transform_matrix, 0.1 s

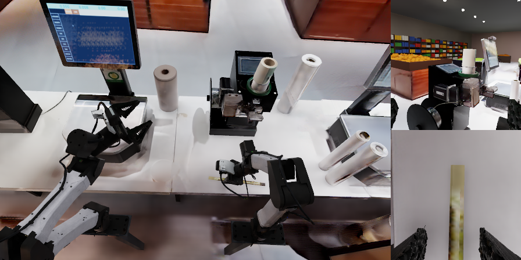R 230 -186 37, 1 51 -86, 100 -6 -3, 45. L 262 131 454, 55 -78 30, -82 -58 1, 94. Camera -153 -41 1000, 55 0 -83, 5 -100 3
right matrix: 0.066 0.998 0.005 0.230 0.858 -0.059 0.510 -0.186 0.509 -0.029 -0.860 0.037; gripper: 0.045
left matrix: -0.167 -0.816 0.553 0.262 0.247 -0.577 -0.778 0.131 0.955 0.007 0.298 0.454; gripper: 0.094

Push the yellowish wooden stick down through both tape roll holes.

right matrix: 0.057 0.998 0.031 0.232 0.852 -0.064 0.519 -0.188 0.520 -0.003 -0.854 0.023
left matrix: -0.167 -0.816 0.553 0.263 0.248 -0.578 -0.778 0.131 0.954 0.007 0.298 0.454
